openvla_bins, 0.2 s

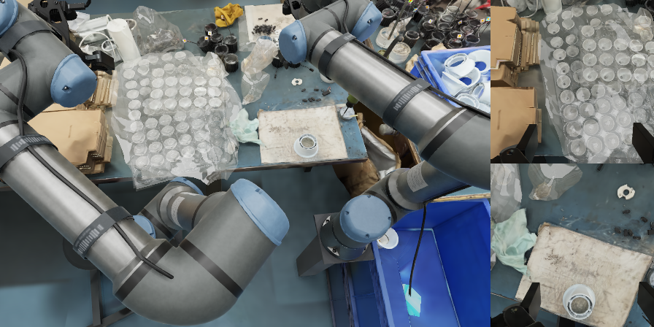R 166 -315 897, -4 32 94, 91 -38 17, 88. L -383 -228 721, -3 -3 100, 100 -9 3, 88. Camera 961, -1 -46 -89

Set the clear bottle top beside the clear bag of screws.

153 86 159 122 133 126 255 128 128 128 128 128 128 255
